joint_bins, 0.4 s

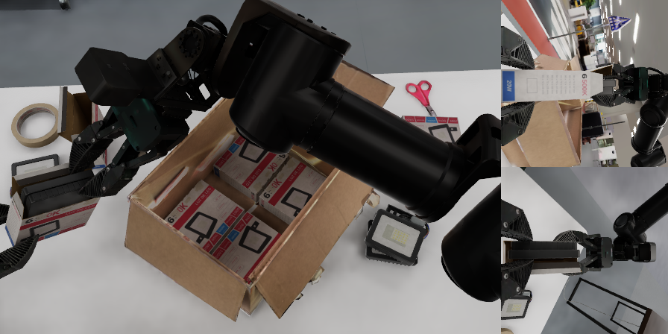R joints -71 -16 63 -82 -22 26 67, 466 165 283, -19 76 -63, 91 37 17, 22. L joints -23 63 -52 -71 63 -46 -60, 448 262 206, 37 -93 -2, -91 -36 -20, 37. Camera 156 -13 838, 48 -7 -88, -14 -99 0

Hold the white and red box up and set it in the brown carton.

126 127 131 128 125 127 126 19 128 128 128 128 128 128 128 53
